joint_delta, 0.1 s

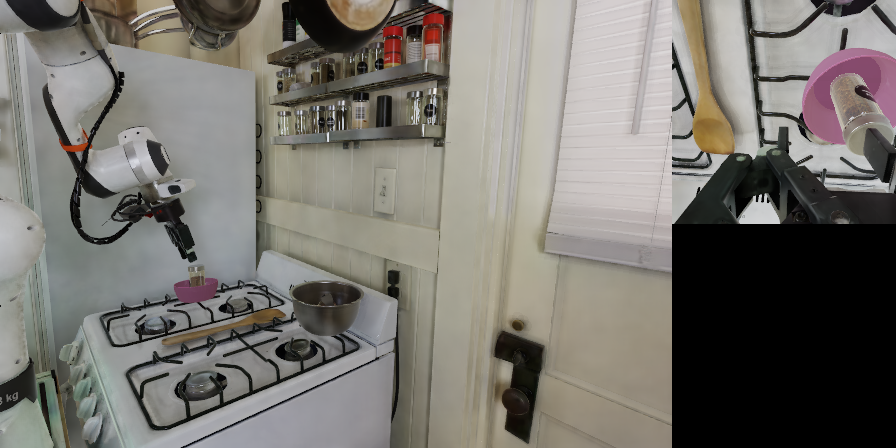R joints 25 0 20 -138 -30 144 70, 401 344 186, 32 -9 -94, 4 100 -8, 59. Camera 68 -656 451, 64 75 -17, 76 -64 2

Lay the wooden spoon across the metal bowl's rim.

R471470468469640505334492
